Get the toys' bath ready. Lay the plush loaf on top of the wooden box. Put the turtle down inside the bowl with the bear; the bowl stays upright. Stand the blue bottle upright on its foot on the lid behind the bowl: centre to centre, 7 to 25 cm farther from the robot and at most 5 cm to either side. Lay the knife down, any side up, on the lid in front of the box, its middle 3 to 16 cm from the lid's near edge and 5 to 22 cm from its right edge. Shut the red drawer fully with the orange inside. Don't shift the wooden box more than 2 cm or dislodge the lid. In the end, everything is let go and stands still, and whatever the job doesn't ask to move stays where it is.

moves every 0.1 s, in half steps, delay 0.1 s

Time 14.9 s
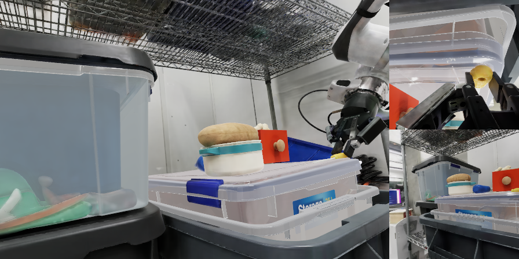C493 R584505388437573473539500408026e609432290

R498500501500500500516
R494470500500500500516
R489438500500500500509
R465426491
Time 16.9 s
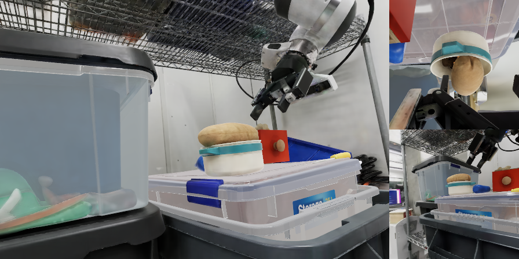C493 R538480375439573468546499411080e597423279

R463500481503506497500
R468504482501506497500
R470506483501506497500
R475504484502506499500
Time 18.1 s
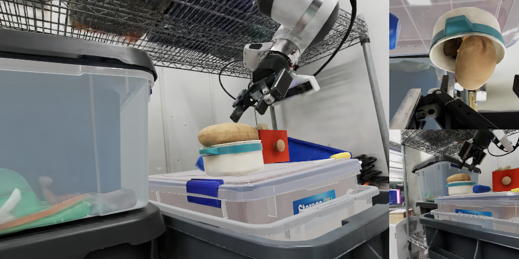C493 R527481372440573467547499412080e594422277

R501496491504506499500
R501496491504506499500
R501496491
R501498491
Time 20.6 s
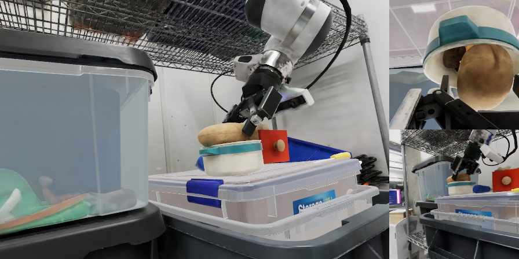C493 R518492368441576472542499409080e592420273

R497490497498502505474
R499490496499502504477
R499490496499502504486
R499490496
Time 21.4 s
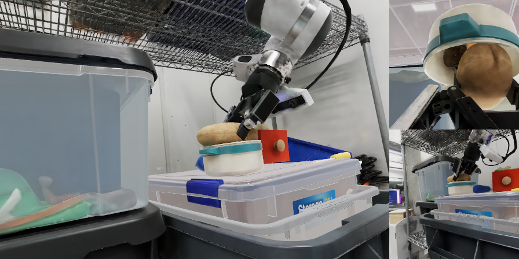C493 R518491368440575473541500409054e592419272

R501430496497502503460
R500440494497500503460
R502458493494498502460
R503478490494498502460
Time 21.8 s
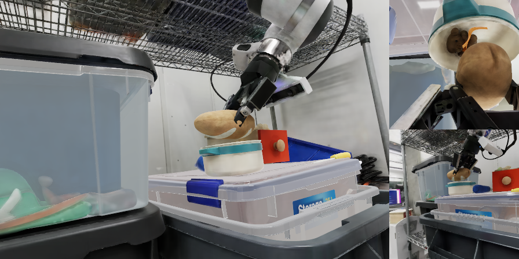C493 R518484368439575475540502408050e592418270

R504488492494496502460
R504492492494496502490
R504492492494496502490
R502492495
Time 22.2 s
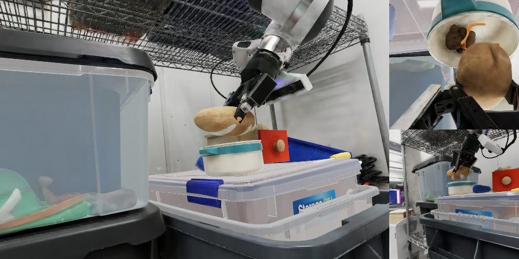C493 R518483367439575474540501408050e593418270

R499492498
R496496501
R494500502
R495502504
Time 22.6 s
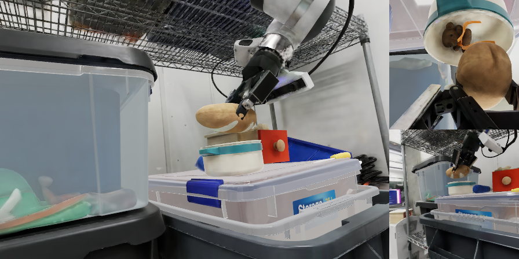C493 R518482367439574473541500409050e593418270

R497504503
hold
hold
hold
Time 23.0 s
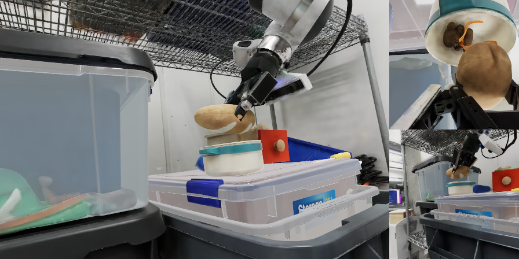C493 R518482367439574472541500409050e593418271

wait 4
R504476511500510500490
R507452525501520502490
R513448546503532503490
R520452561506542504490
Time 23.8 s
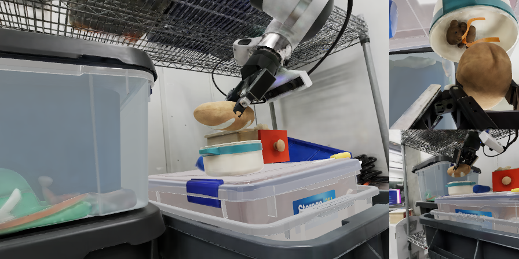C493 R518479369437573475537499407050e593418271

R523466575506550504490
R524478578506552504490
R526488578506554504490
R528492577506554504490
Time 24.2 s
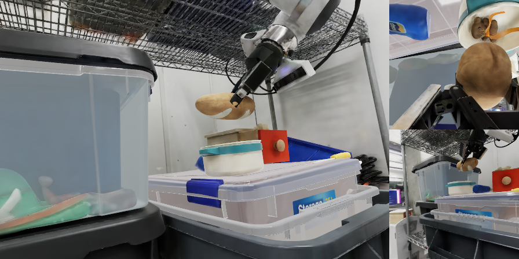C493 R521473381431572491515502401050e594418270

R528494577503556503490
R530492576503556503490
R529492581503556503490
R530492583505554502490
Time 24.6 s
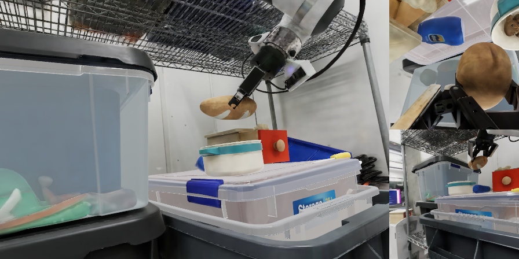C493 R524471394429570510488503401050e595418270

R527494586505554502490
R525496591503554501490
R524500595503554501490
R522500601503554501490
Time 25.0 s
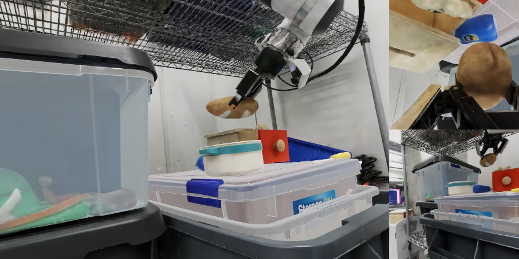C493 R528468407432568529463502407050e594418271

R515502577504538499490
R516502579503538497490
R520500589503544497490
R518500572504534494490
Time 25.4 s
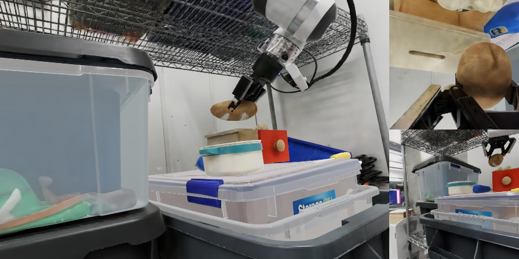C493 R531468417438566541444499417050e592420274

R515502576504534494490
R517502575504534494490
R517502575507534495490
R513512565507530495490
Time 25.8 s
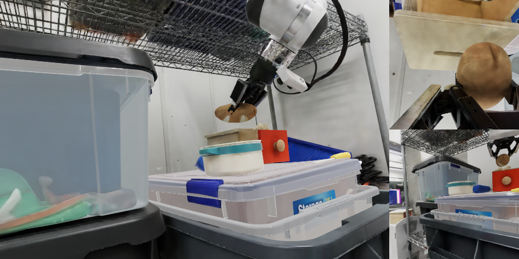C493 R533469427445566550431497428050e589424278

R509518554506524493490
R508520544506520493490
R507516538506516493490
R508512533508514493490
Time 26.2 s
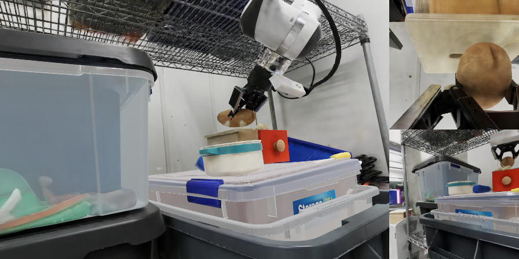C493 R534472433449566555423495436050e587427281

R508508529507512491490
R508508527507512491490
R507506525507512491490
R507506525508510493490
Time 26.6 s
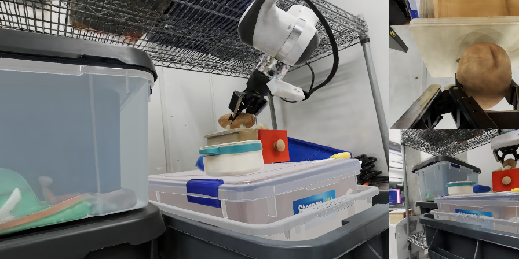C493 R535474435452566557421495439050e586429283

R505504519507508491490
R506504517507506491490
R505504513507506491490
R507504512507504491490
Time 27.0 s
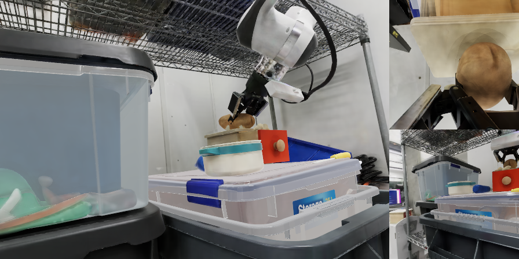C493 R535474437453566559419495441050e585430284

R506504511507504491490
R506502511507504491490
R505504509505504492490
R504504505502502495490
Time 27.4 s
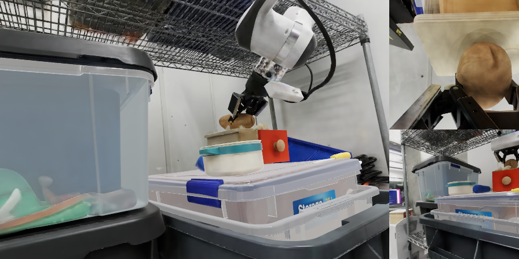C493 R535474438455566561419498442050e585430284

R503504501
R503502501
hold
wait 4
R502502499500500500526
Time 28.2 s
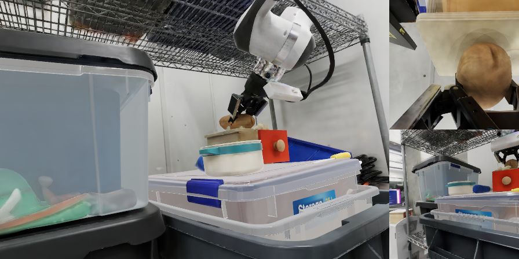C493 R536475438457566562418500443050e584430284

R502500499500500500526
R502500499500500500526
R499500498500500500519
R514474474500508500511
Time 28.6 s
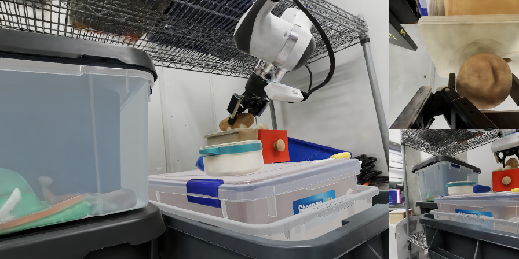C493 R536476438457566561418500443069e584430284

R529450451500514500500
R536446436498528501500
R535450421496540501500
R527470418495548504500
